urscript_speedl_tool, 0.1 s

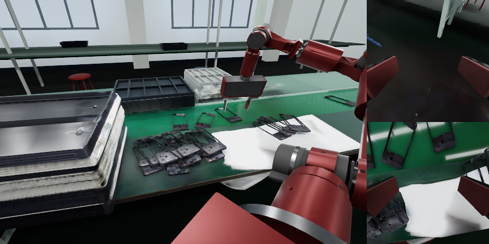R 233 329 703, -2 96 27, 100 0 8, 92. L -675 813 10, -55 66 52, 68 -1 73, 91. Base. Head -48 30. Camera 457, 0 50 87, 100 0 0

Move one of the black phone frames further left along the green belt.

speedl(in_tool([0.000, 0.000, 0.000, 0.00, 0.00, 0.00]), a=5) # right
rq_move(1) # right
speedl(in_tool([0.000, 0.000, 0.000, 0.00, 0.00, 0.00]), a=5) # left
rq_move(2) # left
set_base([0.038, -0.008, 0.10])
set_head([0.00, 0.00])
